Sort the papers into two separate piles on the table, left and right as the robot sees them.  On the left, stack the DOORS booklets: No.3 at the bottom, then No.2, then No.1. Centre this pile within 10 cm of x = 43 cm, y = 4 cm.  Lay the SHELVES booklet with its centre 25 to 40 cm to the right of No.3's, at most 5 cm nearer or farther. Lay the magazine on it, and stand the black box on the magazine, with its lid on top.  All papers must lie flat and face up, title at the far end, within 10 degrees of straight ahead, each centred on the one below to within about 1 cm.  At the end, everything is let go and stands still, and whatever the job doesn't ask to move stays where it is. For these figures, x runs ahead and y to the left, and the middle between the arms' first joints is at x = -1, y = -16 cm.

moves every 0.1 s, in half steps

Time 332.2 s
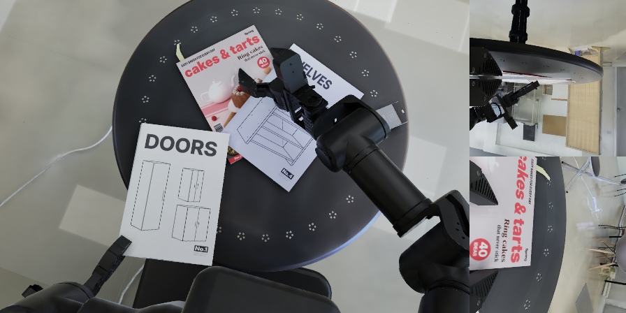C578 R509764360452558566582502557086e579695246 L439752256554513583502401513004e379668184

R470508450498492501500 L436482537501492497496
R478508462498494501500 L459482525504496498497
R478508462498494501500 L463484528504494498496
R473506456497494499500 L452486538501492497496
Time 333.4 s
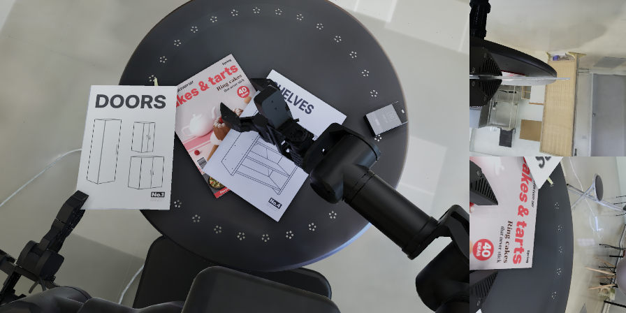C578 R497764340445558561575502566086e586698238 L417751281545517588501402518004e373664193

R470506450498490501500 L518482579
R478506462498494501500 L516482557
R478506462497494499500e503512483 L519482555505502497497
R475506455497494499500 L524486564
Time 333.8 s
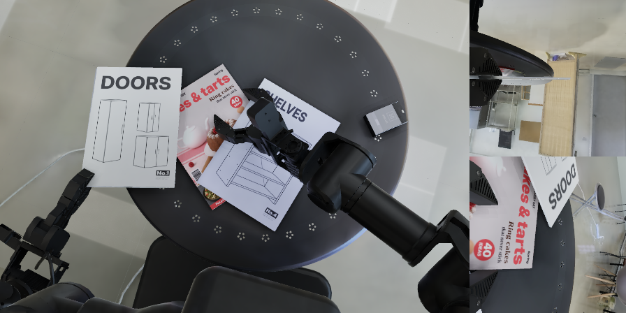C578 R493764333443558558572502569086e587699236 L419751293545517588501402519004e372668198

R472506449498492501500 L530480577505504497497
R481506463498494501500 L524482555505504497497
R481506463498494501500 L525482553505504497497e503524514
R475506455497494499500 L531486561504506498497e504530521
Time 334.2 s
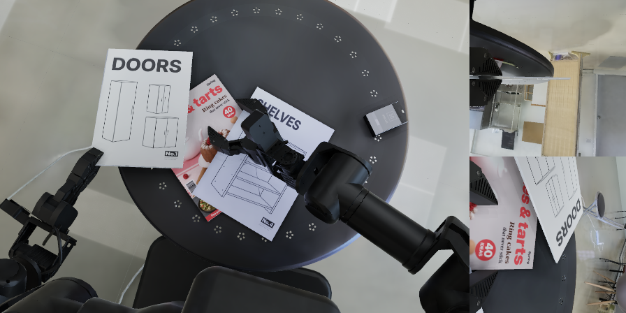C578 R490764326441558556570502571086e588700233 L424751304548518586502402519004e371672203

R471506447497492499500 L533480573507506496497
R477504460498494501500 L525482553505504497497
R481504463500494500500 L533484546505508497497
R478504457500492500500 L544486552504512498497
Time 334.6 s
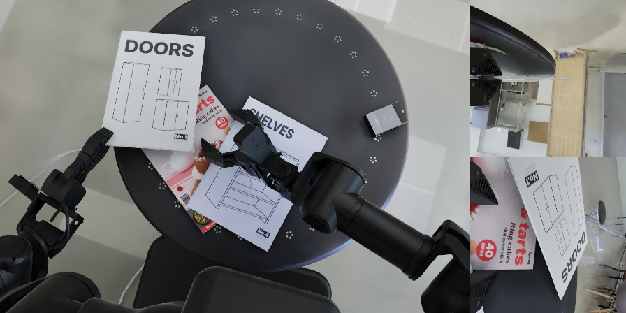C578 R485764319439558554567502574086e589701232 L430750315552517584503402518004e371677209

R473506451497492499500 L550482562505512497497
R481506463 L535484543505508497497
R480506461498494501500 L543484536504512498497
R476504454498492501500 L558486538503518496497
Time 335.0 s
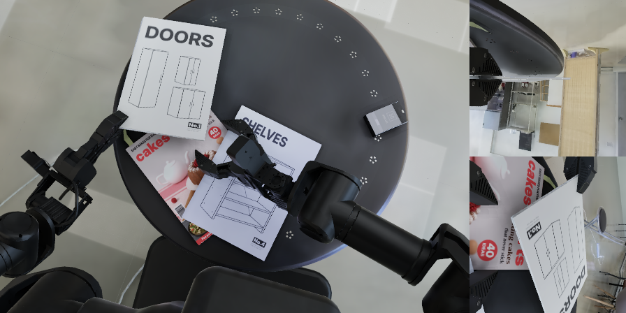C578 R482764313437558552565502576086e589701230 L438749324559517579504402518004e371681218

R471504447498492501500 L564480546505522497497e508526547
R481506463e496512484 L541486531504512498497e508520525
R476506454497492499500e495514482 L520502517505504497497
R466504439497490499500 L514524506503504496497
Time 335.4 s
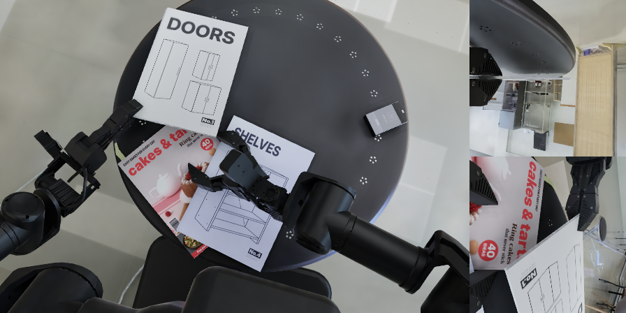C578 R477764305435558549561502579086e589703227 L445751329565516574505402517004e373685223

R472504449497492499500 L509514504
R475506452498494501500 L506496504
R475504452498494501500 L505492502
R473506447497492499500 L506490499
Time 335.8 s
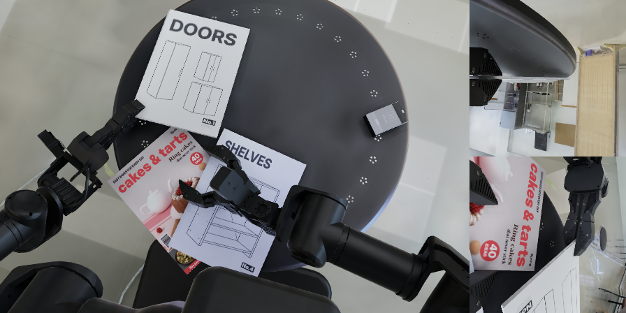C578 R472765296433558546558502581086e588704225 L445753330565516574505402517004e374687225

R484506468497494499500 L506490499
R486504473 L506490499
R485504470497496499500 L504492500
R484504468497494499500 L503494501
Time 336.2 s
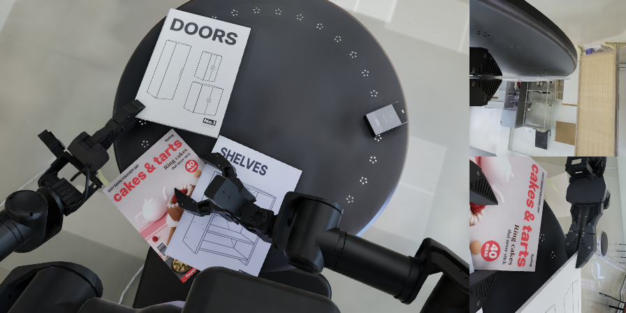C578 R470765292432558545556502583086e588705225 L445752330566515574504401516004e374687224

R486504473 L503496501
R488504477500496500500
R488504477
R490504476498496501500
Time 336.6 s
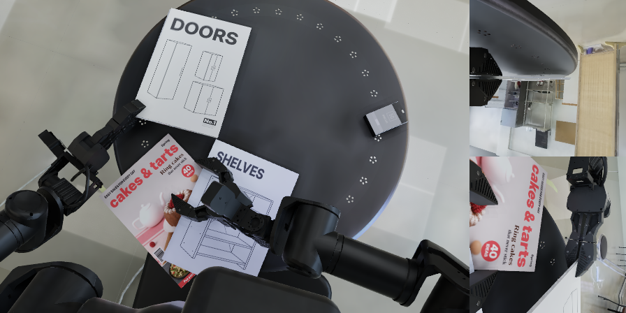C578 R468765289431558544555502584086e588705224 L446752330566515574504401516004e374687224

R490504476
R493504481
R495504487
R497504490
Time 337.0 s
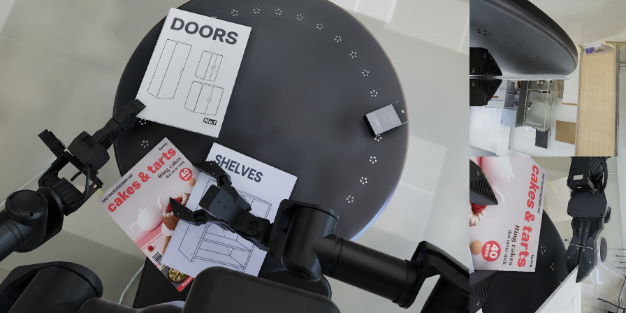C578 R467765287431558543554502584086e588705224 L446752330566515574504401516004e374687224

R498504492
R498502492
R498502492
R498504492
R498504492
R498504492
R498504492
R498502492
R498502492
R498504492
R499504494
R499502494
R499476494 L499508498
R499452494 L499514498
R502454474502492499500 L497514499
R508466453504488500500 L498506501
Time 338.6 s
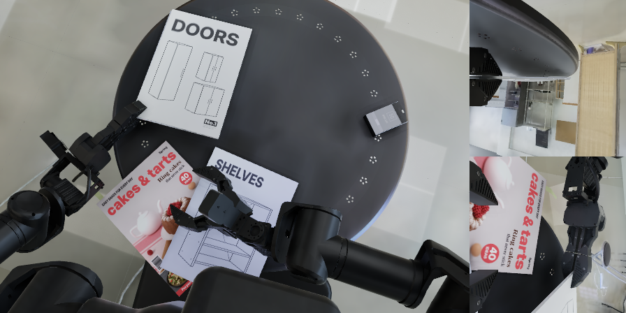C578 R469761282431560540551502586085e591704224 L446753330566514574504401515004e375688224

R514486435503486496500
R504488460502492499500 L498504501
R502484461503492501500 L497504499
R508484446504488498500 L496504500
